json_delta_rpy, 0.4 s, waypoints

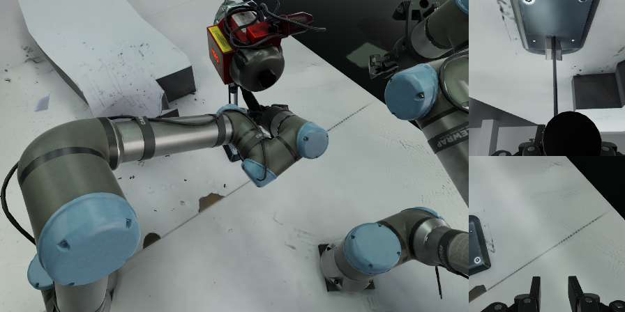R 380 -439 429, 49 1 -87, 0 -100 -2, 30. L 422 -133 260, 78 31 -54, -37 93 0, 38. Camera -177 -43 925, 55 -2 -84, -5 -100 -1

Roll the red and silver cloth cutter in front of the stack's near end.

{"right": {"grip": 0.33}, "left": {"position": {"x": -15.6, "y": 12.2, "z": 0.0}, "rotation": {"roll": 0.1, "pitch": 0.0, "yaw": -1.8}, "grip": 0.32}}
